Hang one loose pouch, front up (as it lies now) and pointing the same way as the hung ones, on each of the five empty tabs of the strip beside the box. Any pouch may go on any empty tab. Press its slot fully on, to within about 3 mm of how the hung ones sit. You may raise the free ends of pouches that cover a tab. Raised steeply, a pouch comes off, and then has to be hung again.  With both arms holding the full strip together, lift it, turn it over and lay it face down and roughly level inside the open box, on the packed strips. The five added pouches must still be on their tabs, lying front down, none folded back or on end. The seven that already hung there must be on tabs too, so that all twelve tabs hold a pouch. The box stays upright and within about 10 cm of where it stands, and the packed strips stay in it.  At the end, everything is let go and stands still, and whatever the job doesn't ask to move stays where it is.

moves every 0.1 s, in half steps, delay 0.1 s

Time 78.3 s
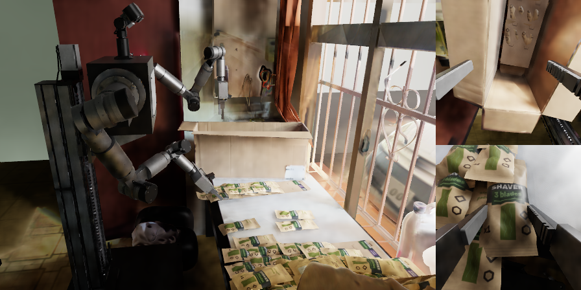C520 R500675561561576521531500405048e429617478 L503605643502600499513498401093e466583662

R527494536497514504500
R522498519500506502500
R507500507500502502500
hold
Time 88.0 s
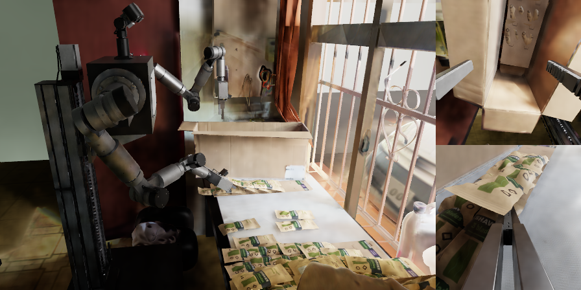C520 R519671574565558549558503419000e439621471 L503605643502600499513498401093e466583662

R516510512
R505514505
R502516500
R500514500
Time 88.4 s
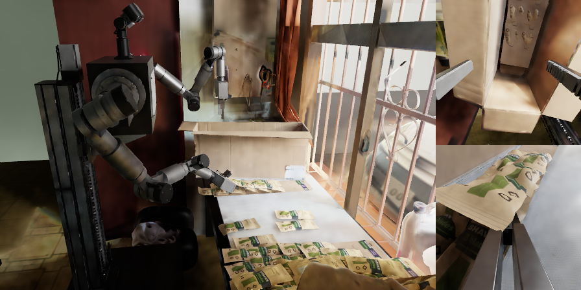C520 R522674577565558549558504419000e442619474 L503605643502600499513498401093e466583662

R500514500
R500514500
R500512500
R500510500
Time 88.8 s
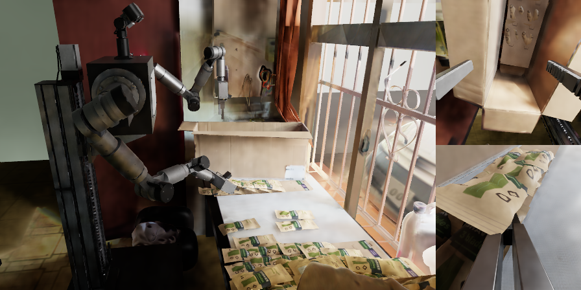C520 R522675577565557550558504419000e442619475 L503605643502600499513498401093e466583662

R500506500
hold
R498490498
R500476498
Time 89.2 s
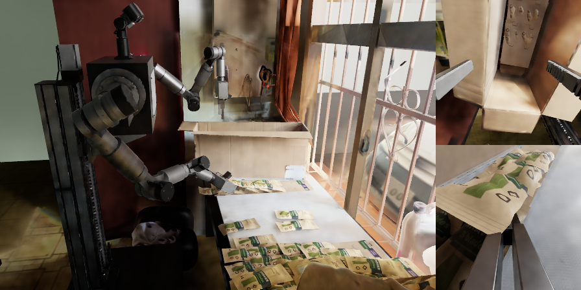C520 R522675578566556550558504419000e442619475 L503605643502600499513498401093e466583662

R491474491
R482474487
R475484478491494495500
R472496472479484489500
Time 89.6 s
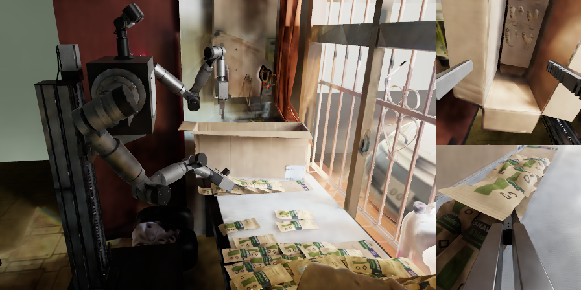C520 R520670575566557549559502419000e440620472 L503605643502600499513498401093e466583662

R479500477483486492500
R486498482489490494500
R491500491492496497500
hold
